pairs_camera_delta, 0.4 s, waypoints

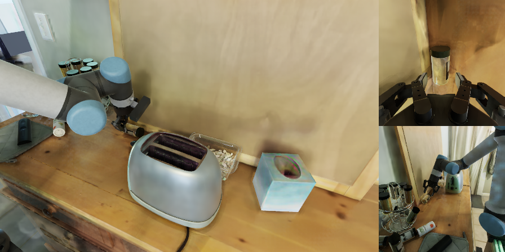R -242 -14 785, -14 49 86, -40 76 -51, 53. Camera 526, 5 -82 -57

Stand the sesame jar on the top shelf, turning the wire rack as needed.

position x=+14 y=+30 z=+37 rotation rx=+0.1 ry=+0.0 rz=-0.1 grip=+1
